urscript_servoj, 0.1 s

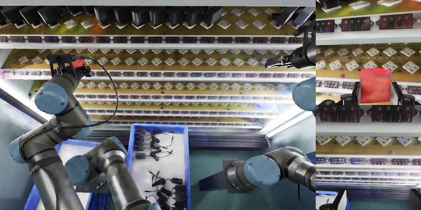R joints -73 -54 -110 -78 84 14, 375 -440 424, 49 2 -87, 2 -100 -1, 88. L joints -54 -37 -137 -40 70 21, 386 385 412, 85 17 -50, 12 -98 -12, 45. Camera -98 39 956, 48 1 -88, 0 -100 -1
servoj([-1.2691, -0.9470, -1.9273, -1.3605, 1.4649, 0.2510]) # right
rq_move(0) # right
servoj([-0.9422, -0.6396, -2.3885, -0.6977, 1.2256, 0.3688]) # left
rq_move(124) # left

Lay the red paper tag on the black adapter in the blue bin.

servoj([-0.9213, -0.6062, -2.4210, -0.7216, 1.2590, 0.3962]) # left
rq_move(241) # left
